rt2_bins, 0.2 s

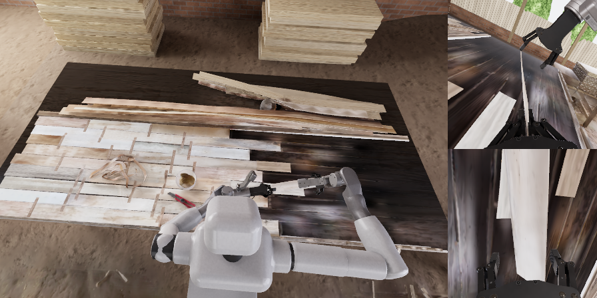R 386 -426 159, 30 7 -95, 93 19 31, 72. L 359 -228 121, 22 -98 0, -87 -19 46, 3. Camera -95 41 1256, 51 1 -86, 7 -100 2

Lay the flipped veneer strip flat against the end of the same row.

0 128 129 129 128 128 128 0 128 128 128 146 48 124 255
